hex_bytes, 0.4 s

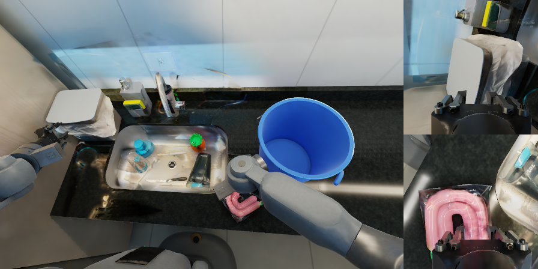R 64 816 163, 3 100 6, -46 -4 89, 38. L -565 576 348, -25 57 78, 18 82 -55, 37. Camera 842, -9 89 45, 99 10 0

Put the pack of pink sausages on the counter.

7E27E185D800800800FFF800800800800800800A75
